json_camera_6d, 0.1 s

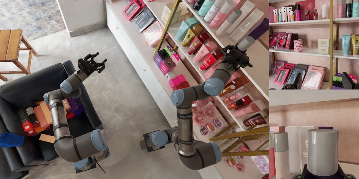R 545 -214 849, 64 -68 37, 76 63 -16, 49. L -215 -218 1094, 63 -68 37, 77 62 -16, 71. Camera 1520, 12 -38 -92
{"right": {"position": [0.545, -0.214, 0.849], "rotation": [0.121, -0.382, -0.916, 0.762, 0.627, -0.161], "gripper": 0.049}, "left": {"position": [-0.215, -0.218, 1.094], "rotation": [0.127, -0.384, -0.914, 0.766, 0.623, -0.156], "gripper": 0.071}}

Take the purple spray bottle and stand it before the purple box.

{"right": {"position": [0.558, -0.227, 0.859], "rotation": [0.121, -0.382, -0.916, 0.762, 0.627, -0.160], "gripper": 0.008}, "left": {"position": [-0.215, -0.218, 1.094], "rotation": [0.127, -0.385, -0.914, 0.766, 0.623, -0.156], "gripper": 0.072}}
